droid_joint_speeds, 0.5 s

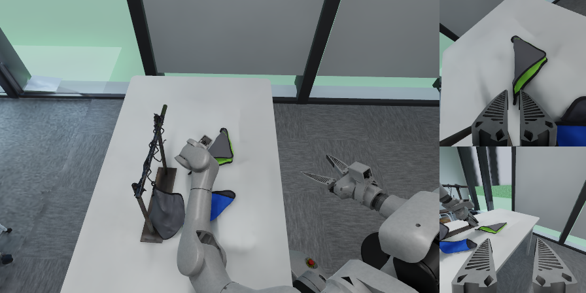R joints -129 4 8 -164 5 -18 6, 337 -264 217, 93 -1 -37, -1 -100 0, 119. L joints 4 18 48 -79 23 56 -56, 688 42 75, 43 -25 -87, -87 -38 -32, 31. Camera 53 363 1107, 50 -35 -79, -57 -82 0

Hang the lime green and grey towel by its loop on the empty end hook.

[0.00, 0.00, 0.00, 0.00, 0.00, 0.00, 0.00, 0.01, -0.03, -0.15, 0.00, 0.36, -0.04, -0.21, 0.15, 0.80]
